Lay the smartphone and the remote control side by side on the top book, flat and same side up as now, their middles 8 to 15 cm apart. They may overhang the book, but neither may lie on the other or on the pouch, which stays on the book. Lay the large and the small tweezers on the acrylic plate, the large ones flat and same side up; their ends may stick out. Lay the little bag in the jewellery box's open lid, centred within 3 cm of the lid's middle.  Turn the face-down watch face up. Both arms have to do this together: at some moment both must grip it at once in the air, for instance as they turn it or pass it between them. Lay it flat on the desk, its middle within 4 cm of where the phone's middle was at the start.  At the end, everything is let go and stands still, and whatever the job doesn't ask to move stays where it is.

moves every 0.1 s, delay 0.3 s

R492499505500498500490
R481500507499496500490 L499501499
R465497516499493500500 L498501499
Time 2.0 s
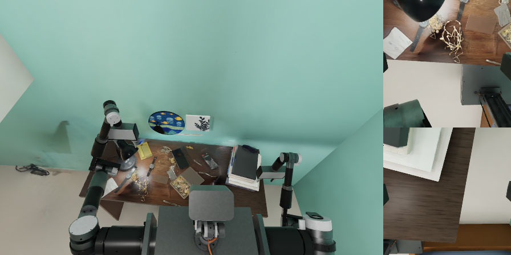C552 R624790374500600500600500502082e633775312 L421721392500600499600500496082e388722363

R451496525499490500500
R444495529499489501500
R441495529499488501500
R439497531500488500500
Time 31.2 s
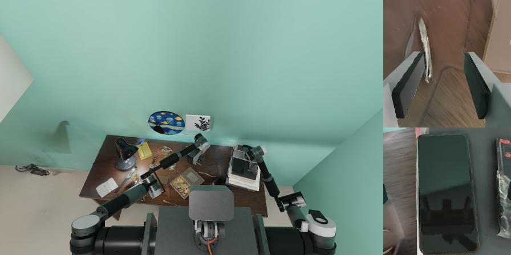C552 R590774409515586549596499472083e631767331 L519806418501600500435501424028e451736356

L500500500
hold
hold
hold
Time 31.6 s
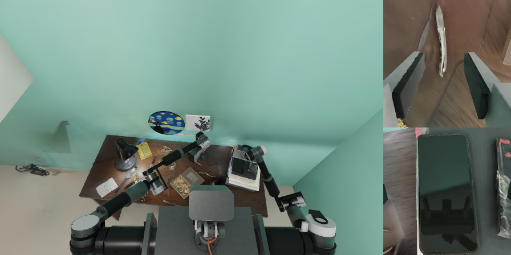C552 R590774409515586549596499472083e631767331 L520807420501600501435501424028e454732358

L500505500500499500500
L501509500500498500500
L501517500499497500500
L500523500500496500500
L500519499
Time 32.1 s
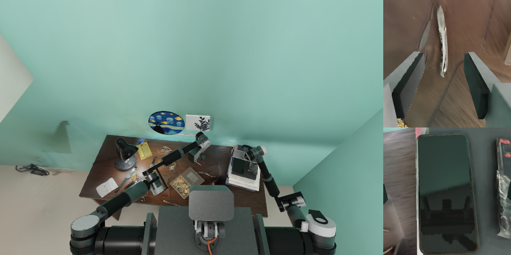C552 R590774409515586549596499472083e631767331 L520808420501600501436501423028e454732358

L500516499e503497501
L500509500e502495502
L498504500
L500501500500500500473
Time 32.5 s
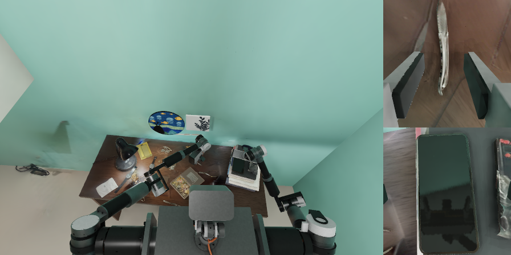C552 R590774409515586549596499472083e631767331 L521817419501600501439501421028e456733357

L500501500500500500473
L501500500500500500495
L500500500500500500496
hold
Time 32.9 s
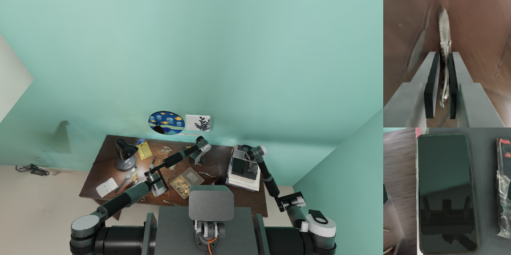C552 R590774409515586549596499472083e631767331 L520818419501600501439501421006e456732357

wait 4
L500497500
L500493500
L498486499
L495480498500499500496
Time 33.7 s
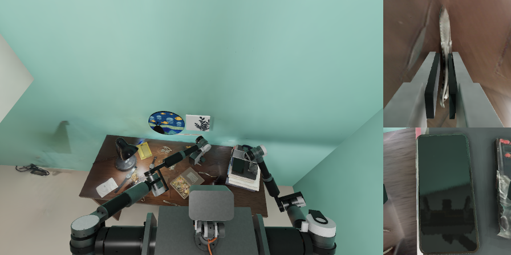C552 R590774409515586549596499472083e631767331 L520817420501600501439501421005e455732357

L484476492500496500496
L473474486500494500496
L461476480500492500496
L455477477500491500496
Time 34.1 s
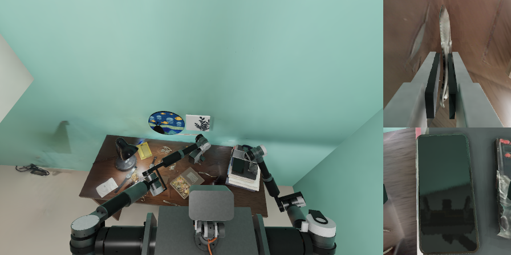C552 R590774409515586549596499472083e631767331 L517808418501600501441501419005e449735357

L451485474500491500496
L451492474500491500496
L449498473500491500496
L448502472500490500496
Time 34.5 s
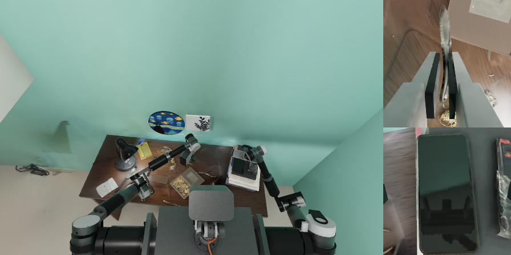C552 R590774409515586549596499472083e631767331 L499799408500600501452501412005e431746354

L450508471500491499496
L450513472500491500496
L452519474500491500496
L453524474499491500496
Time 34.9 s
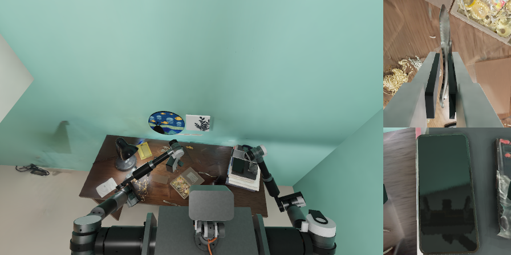C552 R590774409515586549596499472083e631767331 L477799396501600501465501406005e412757345

L463528479499493500496
L474529485500495500496
L486524491500497501496
L495519496
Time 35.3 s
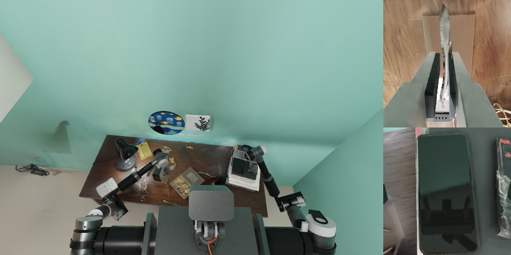C552 R590774409515586549596499472083e631767331 L458808387501600501477501403006e397765333

L499511499e494499499
L500505500e495498501
L499503499500500500514
L499500500500500500511
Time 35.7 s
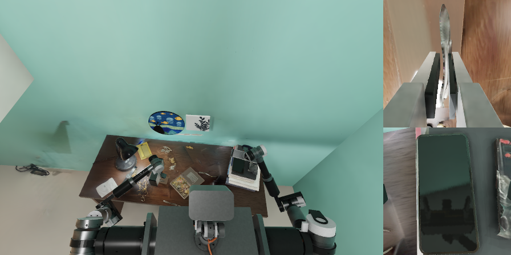C552 R590774409515586549596499472083e631767331 L455816384501600501479501402005e392767327

hold
hold
hold
hold
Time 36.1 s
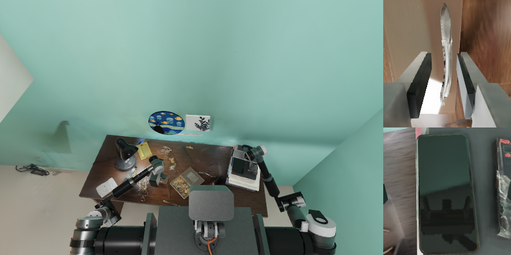C552 R590774409515586549596499472083e631767331 L455816384501600501479501402017e391767327

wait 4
L500497500
L500494500
L502487498
L504481495
L512482483499501500513
L519486471499502501513
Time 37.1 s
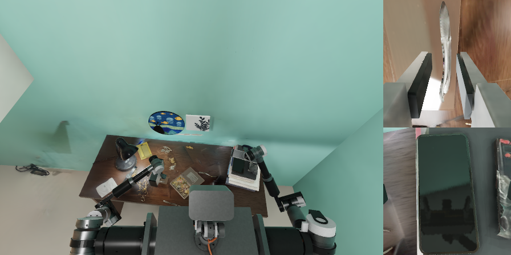C552 R590774409515586549596499472083e631767331 L454814384500600501479501402017e392767327

L528489460499503501500
L532492452498503501500
L532492451498503500500
L532492451498503500500
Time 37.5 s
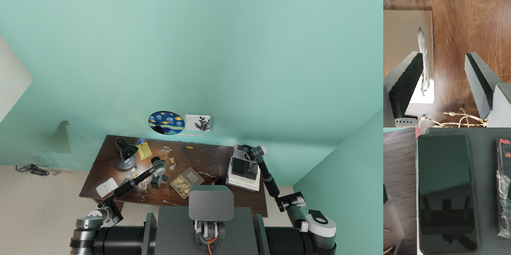C552 R590774409515586549596499472083e631767331 L461807373498600500478499402030e397769327

L527497460498503501500e535516479
L521502469498502501500e533516476
L513504482
L505505493
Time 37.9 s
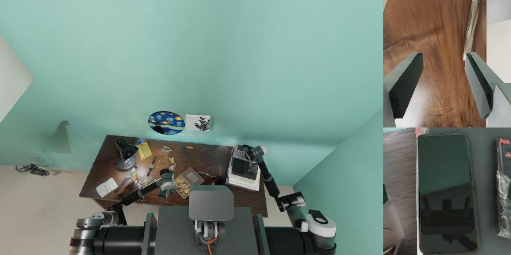C552 R590774409515586549596499472083e631767331 L474804353497600497474497404030e407774322

L501503498e506505489
Le506504491
hold
hold
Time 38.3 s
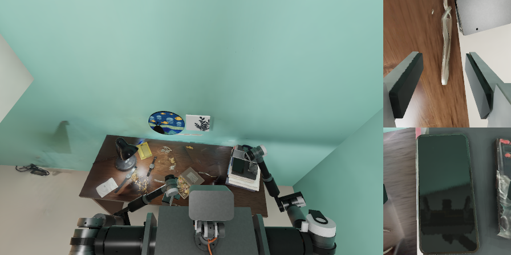C552 R590774409515586549596499472083e631767331 L477806348496600496473495404030e414777316

hold
L499505500501500499500
L497509501
L495517501502500498500e493507479
L495524501504500497500e489509470
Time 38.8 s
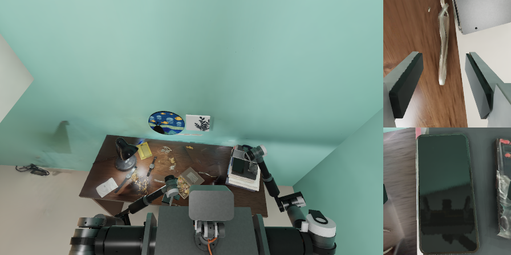C552 R590774409515586549596499472083e631767331 L478806348498600497474496404030e414779313

L496522497
L497518497
L499511499e505505483
L499504500e511506482
